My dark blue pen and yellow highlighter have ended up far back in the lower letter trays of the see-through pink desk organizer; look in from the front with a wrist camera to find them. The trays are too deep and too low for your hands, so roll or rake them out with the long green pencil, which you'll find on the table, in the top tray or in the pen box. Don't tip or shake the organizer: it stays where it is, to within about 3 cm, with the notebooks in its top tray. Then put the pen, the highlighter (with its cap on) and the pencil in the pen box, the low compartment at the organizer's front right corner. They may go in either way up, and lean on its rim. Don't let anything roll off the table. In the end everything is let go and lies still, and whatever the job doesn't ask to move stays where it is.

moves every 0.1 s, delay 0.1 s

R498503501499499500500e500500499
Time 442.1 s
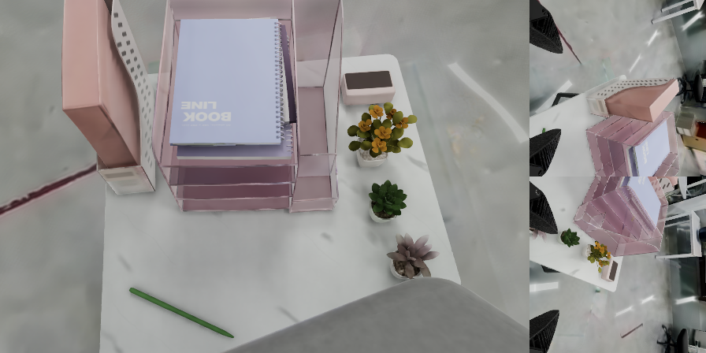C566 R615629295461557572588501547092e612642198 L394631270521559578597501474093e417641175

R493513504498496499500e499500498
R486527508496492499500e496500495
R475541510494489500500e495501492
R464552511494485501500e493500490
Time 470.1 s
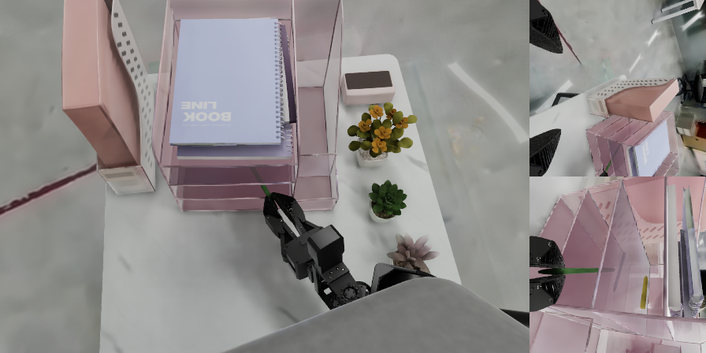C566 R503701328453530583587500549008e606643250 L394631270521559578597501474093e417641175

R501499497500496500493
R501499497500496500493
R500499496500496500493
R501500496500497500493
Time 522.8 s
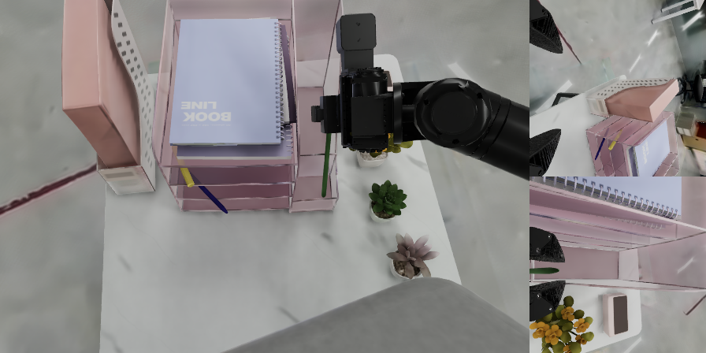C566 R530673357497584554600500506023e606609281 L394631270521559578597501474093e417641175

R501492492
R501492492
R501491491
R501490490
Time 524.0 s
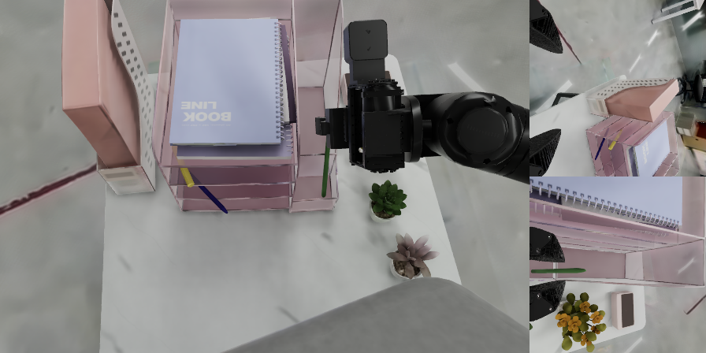C566 R530665346497584554600500507023e611606279 L394631270521559578597501474093e417641175

R501498501e502495501
R501498501
hold
hold
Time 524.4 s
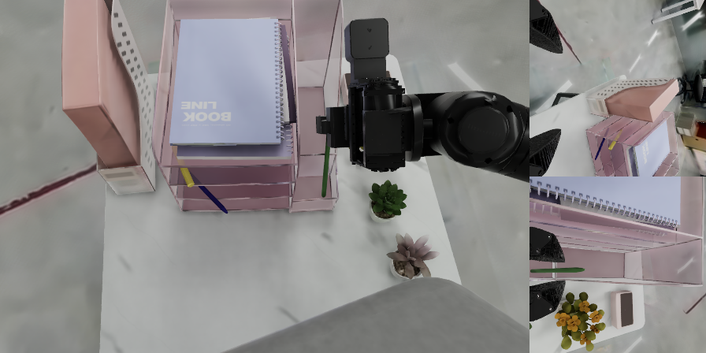C566 R531664347497584554600500506023e612605279 L394631270521559578597501474093e417641175

hold
R500502500e501500499
R500507499502500501500e502504497
R501514498503500501500e504510493
R502522494504500501500e506516489
R500524492505500503500e507519485
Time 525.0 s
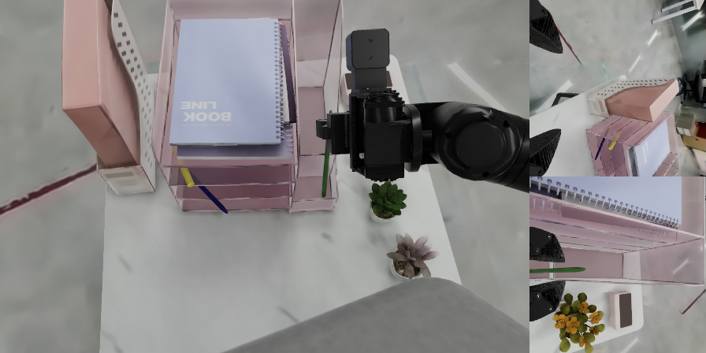C566 R531667347496582558600501506023e613608277 L394631270521559578597501474093e417641175

R499526487506500504500e509521481
R498525484507500504500e509523478
R496524479508498505500e510523475
R493520476509497506500e511521473
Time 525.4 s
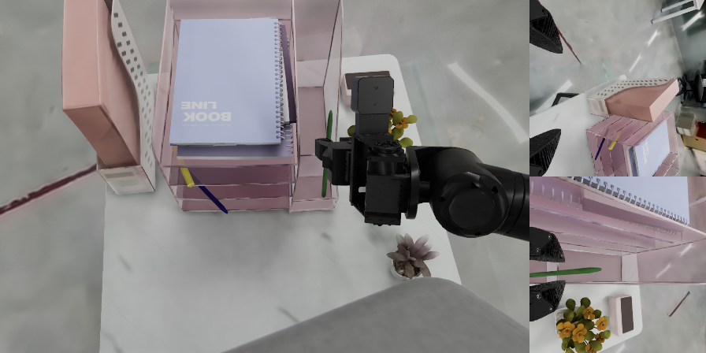C566 R530677342489572568599507508023e617617268 L394631270521559578597501474093e417641175

R492515472509497506500e511520471
R488510467508496507500e510518470
R487503466508495508500e511515469
R487496466509495509500e511511470
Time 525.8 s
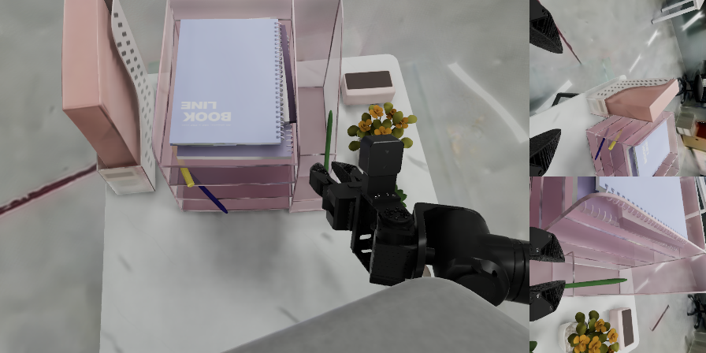C566 R526679333480561576598515514023e621624258 L394631270521559578597501474093e417641175

R487492466508496509500e510508472
R487491466506495508500e508506475
R488488469506495507500e507504477
R492487475505497506500e506503481
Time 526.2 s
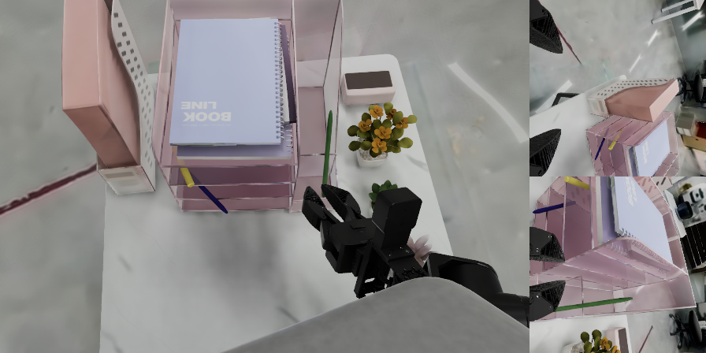C566 R521674320467548582594524524023e625627247 L394631270521559578597501474093e417641175

R493490481503498505500e504502487
R496494489502499503500e502500493
R499498495e501500497
R500501498
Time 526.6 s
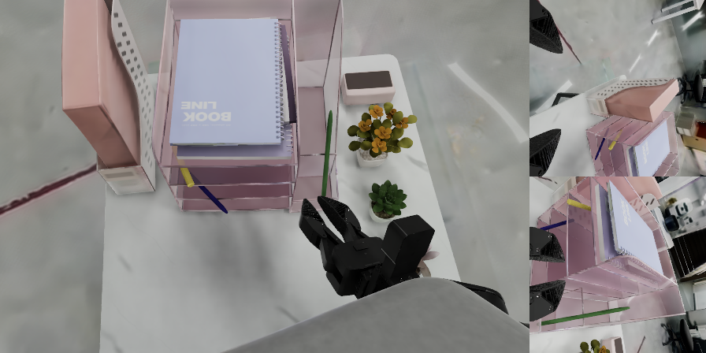C566 R519671314463542583592529527023e626628242 L394631270521559578597501474093e417641175

hold
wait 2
R497501502501499500500e498502501
R489506506503499499500e490510505
R479513511505499497500e478522509
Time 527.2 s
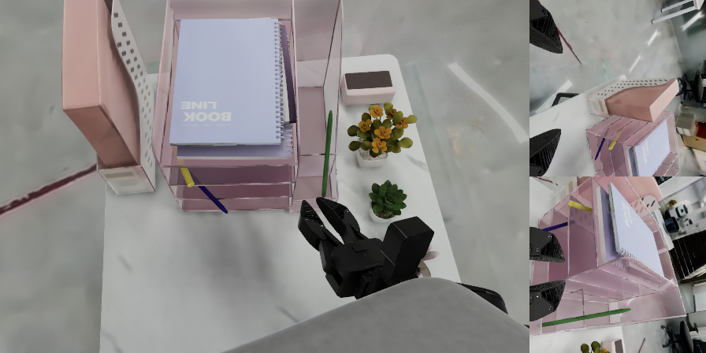C566 R518671314462541583592528528023e625629243 L394631270521559578597501474093e417641175

R466518514506499496500e467529513
R456519516508498495500e458533516
R446517514510497494500e451532517
R442514512510497494500e446529516
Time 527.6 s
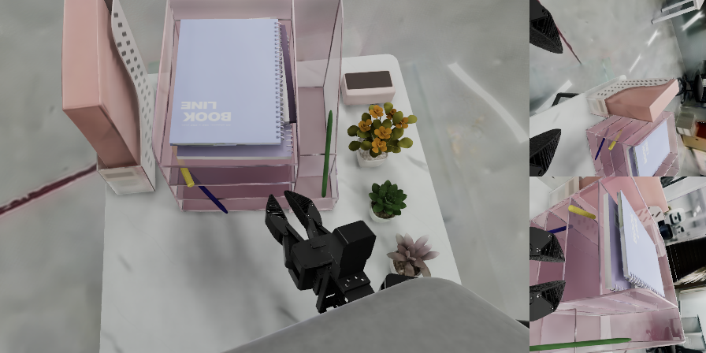C566 R500678320462532587593517534023e608641248 L394631270521559578597501474093e417641175

R438509509510496494500e444523515
R440504506511496493500e446517514
R446499503510496494500e452512511
R457497501508497496500e462507508
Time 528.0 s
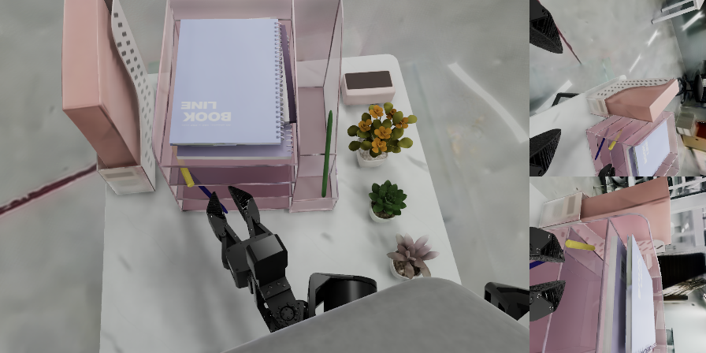C566 R479680322460523589592505540023e590649252 L394631270521559578597501474093e417641175

R474498500505499498500e476503505
R489500500e490501502
R498500500
hold
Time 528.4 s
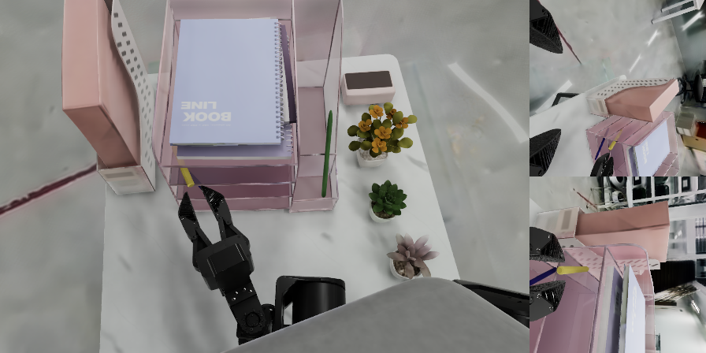C566 R470679322459519589591501541023e581651254 L394631270521559578597501474093e417641175

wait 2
R497502505
R495505510500499499500
R495505512
R496503512
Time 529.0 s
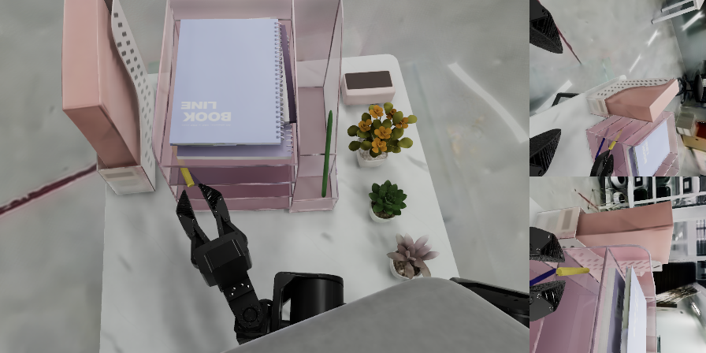C566 R468681324458519589591500542023e579651254 L394631270521559578597501474093e417641175

R495503510
R495502510
R496502509
R496502508
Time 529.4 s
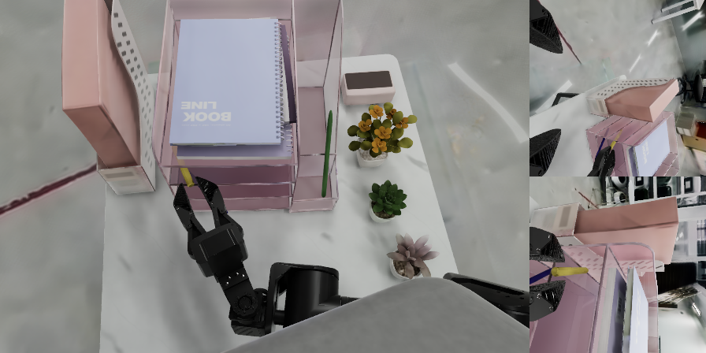C566 R466682328458519589591500542023e577650255 L394631270521559578597501474093e417641175

R497502507
R497501507
R497501507
R498500505
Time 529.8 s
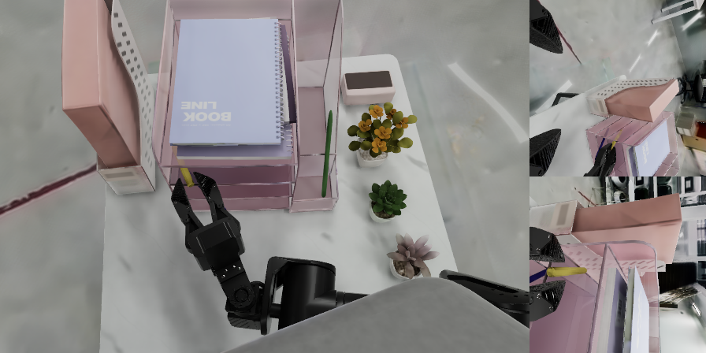C566 R465683331458519589591500542023e575650256 L394631270521559578597501474093e417641175

R499500503
R499500503
R499500502500500501494
R499500502500500501494
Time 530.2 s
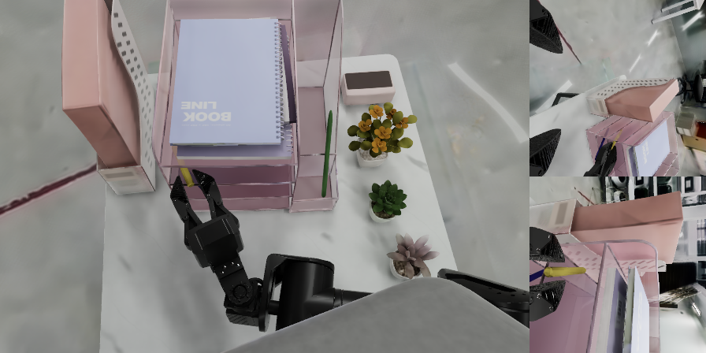C566 R465683331458519589591500542022e574650256 L394631270521559578597501474093e417641175

R499500501500500500488
R499500500500500500489
R499500500500500500491
R499499500500500500493
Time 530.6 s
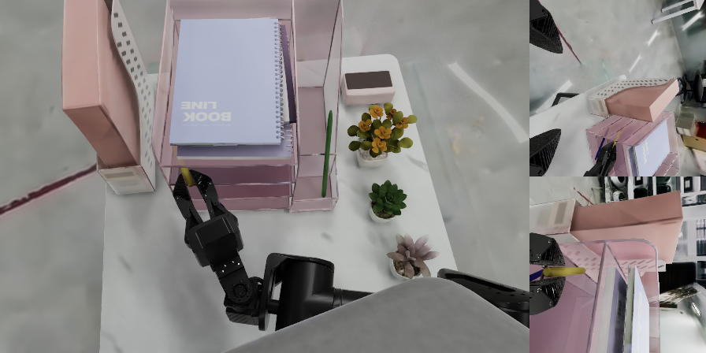C566 R465683332458519589591500542013e574650256 L394631270521559578597501474093e417641175

R500499500500500500495
R500500500500500500495
R500495499500500500504
R501491498
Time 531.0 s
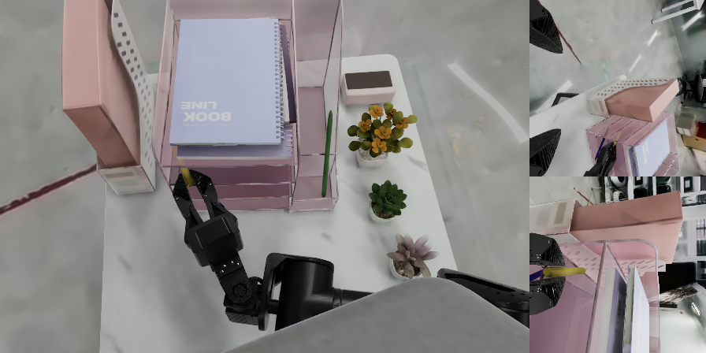C566 R465683332459519589591500542013e574650256 L394631270521559578597501474093e417641175

R501488498
R502488498e506495508
R502492499e504496507
R500497499
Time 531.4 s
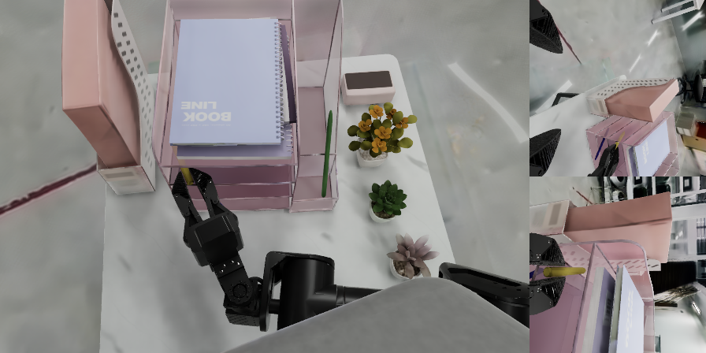C566 R465679331459519589591500542013e576649258 L394631270521559578597501474093e417641175

hold
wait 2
R503500499e504499501
R510498499498500501500e512495505
R520496499495499502500e524490509
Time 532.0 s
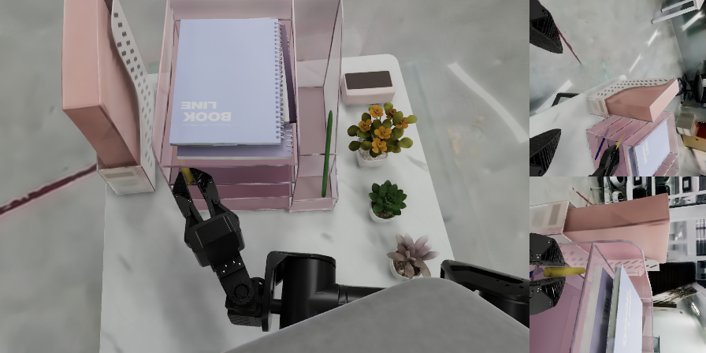C566 R466678331458520589591501542013e578648259 L394631270521559578597501474093e417641175

R530493498494499502500e535485511
R539491495492500501500e542479512
R544491490490500501500e547473511
R549490485488500501500e550467509
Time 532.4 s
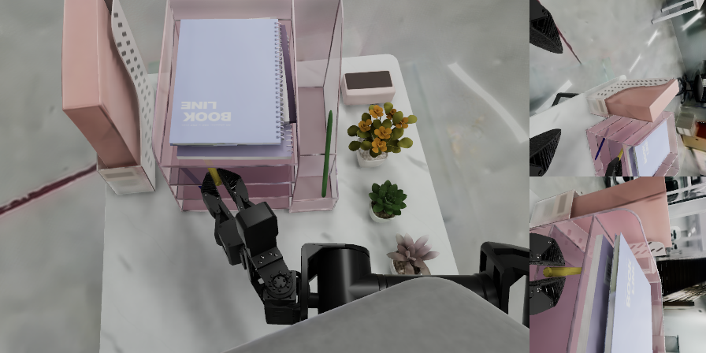C566 R483676329458531585591509541013e595639264 L394631270521559578597501474093e417641175

R553492478486501499500e551463504
R554490473485502499500e549461499
R551489469484503499500e546460494
R547489466485504499500e540462490
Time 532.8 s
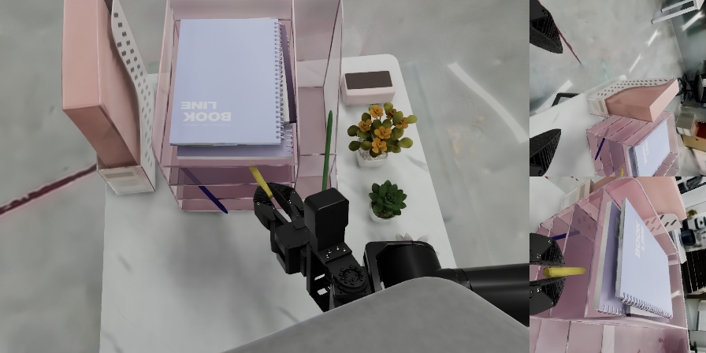C566 R503674320461549578592515536013e612626265 L394631270521559578597501474093e417641175

R540488466486504500500e534466487
R533490468488503499500e528471485
R524491476491502499500e520478487
R513494485495501500500e511487492
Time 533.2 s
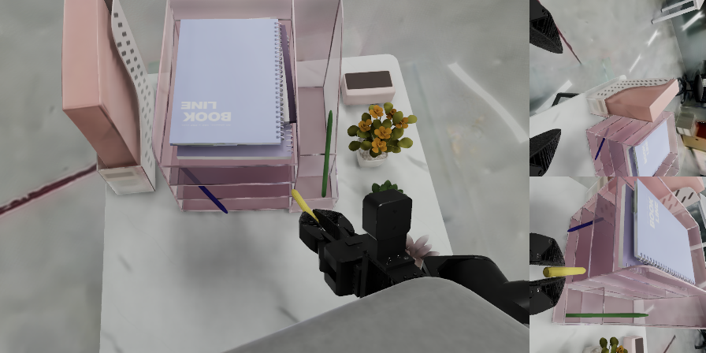C566 R519671307466564569594520527013e625614261 L394631270521559578597501474093e417641175

R505497494e504495497
R501500498
hold
hold
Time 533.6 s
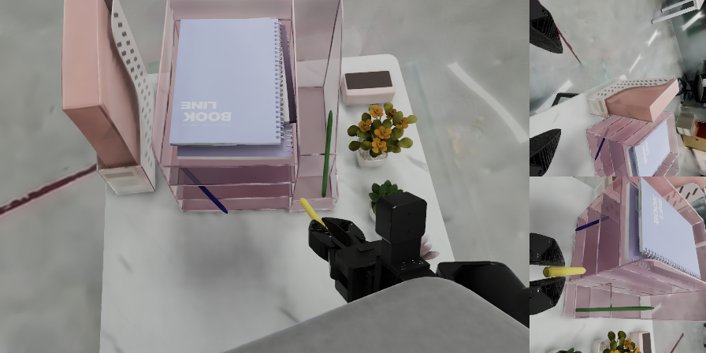C566 R521670304467566567594520526013e628611259 L394631270521559578597501474093e417641175

hold
R502504505499501498500
R503508508498502497500
R502509511498502497500
R502510511498501497500
R503510511498501496500
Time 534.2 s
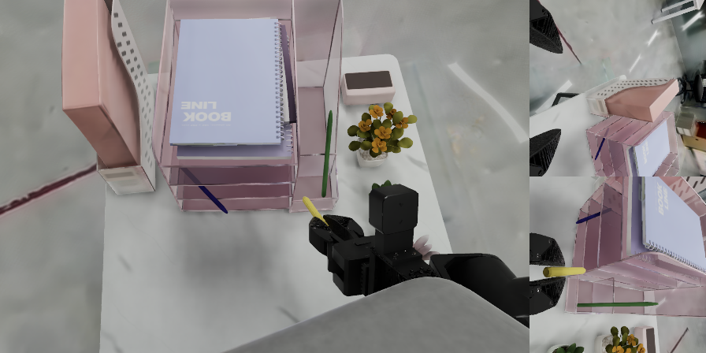C566 R522673307471569566596518524013e626611261 L394631270521559578597501474093e417641175

R503510511498502496500
R502509512498502497500
R502510511498502496500
R502509511498502496500
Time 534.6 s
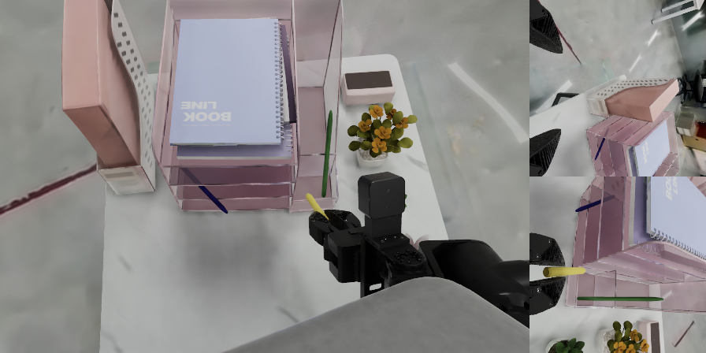C566 R524678311477573564597513521013e624612264 L394631270521559578597501474093e417641175

R501509510498501497500
R503510511498501497500
R503510511498502497500
R502510512498502496500
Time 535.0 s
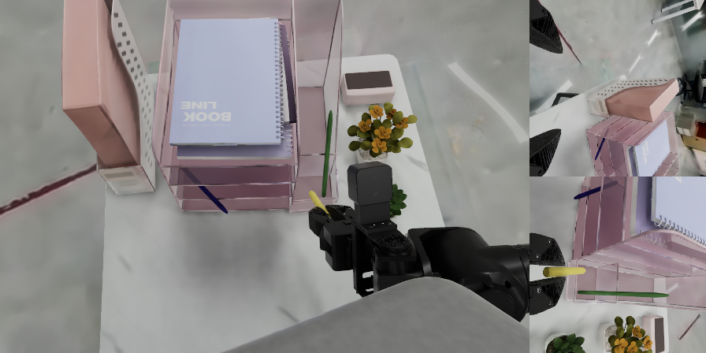C566 R525683315482577562598508518013e620613268 L394631270521559578597501474093e417641175

R502510511498501496500
R502509511498502497500
R502506508
R501506507500500498500
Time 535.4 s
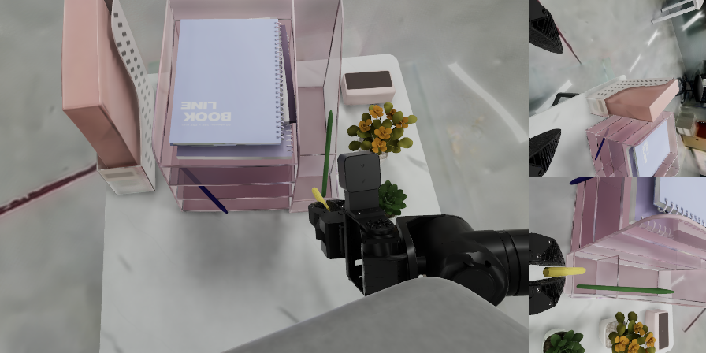C566 R526686318487579560599504515013e618613270 L394631270521559578597501474093e417641175

R501509508499500498500
R501512510498501498500
R502512510498501498500
R501509508499501498500
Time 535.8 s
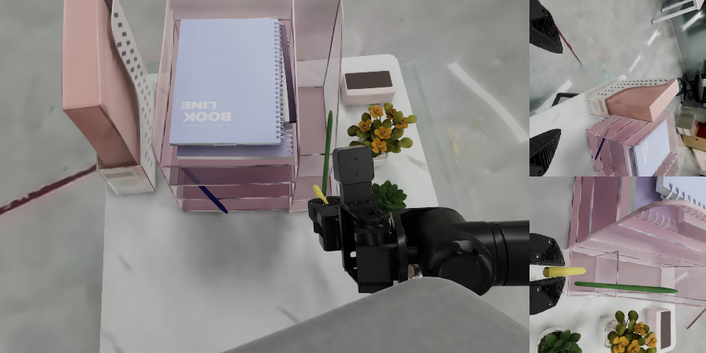C566 R527690322490580559599502515013e616614271 L394631270521559578597501474093e417641175

R500509508
R499511508
R501513508
R501510504
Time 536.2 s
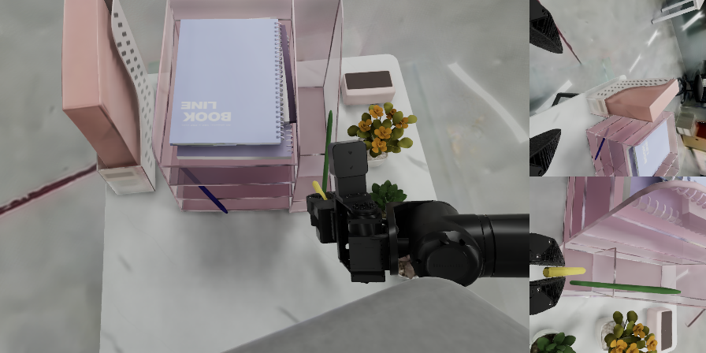C566 R527694326491581559599501514013e613615273 L394631270521559578597501474093e417641175

R500510504e495499504
R499512505e494500505
R500512507
R501512508
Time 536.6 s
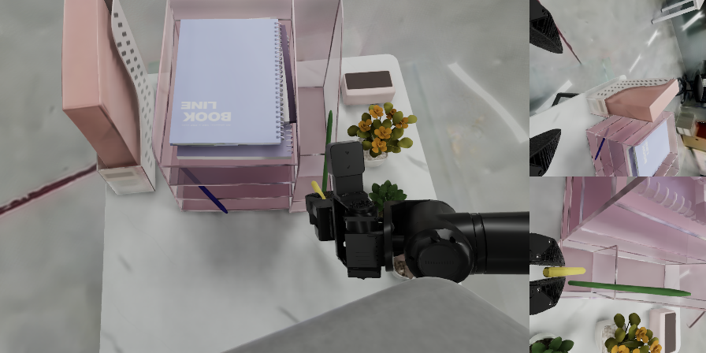C566 R527699328491581558599501514013e612615274 L394631270521559578597501474093e417641175

R500512508
R500512506
R500513506
R500513506
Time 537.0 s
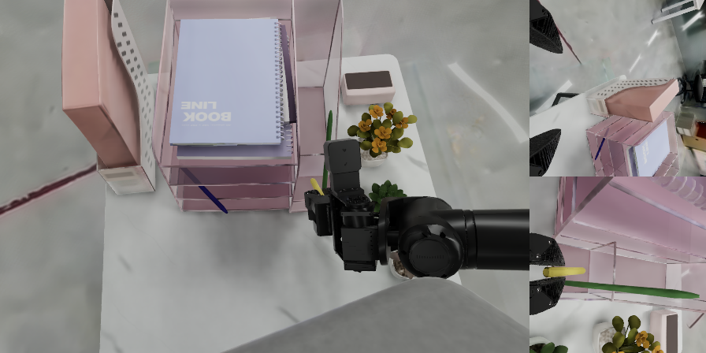C566 R526702331491581559599501514013e610616275 L394631270521559578597501474093e417641175

R501511505
R500506502500500499514
R500503500500500499510
R499502499499500500507
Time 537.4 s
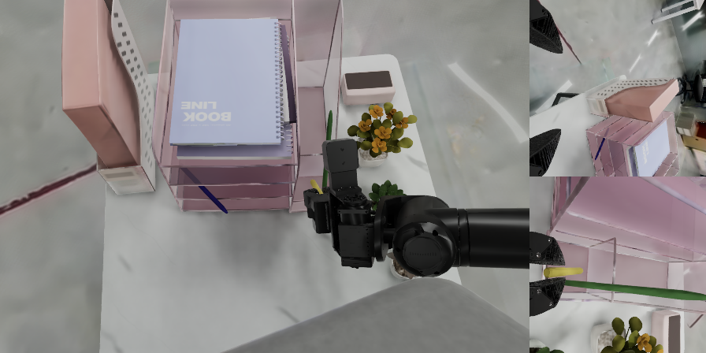C566 R527705332492581559599500514018e609617275 L394631270521559578597501474093e417641175

hold
hold
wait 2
R500495497
R500489494
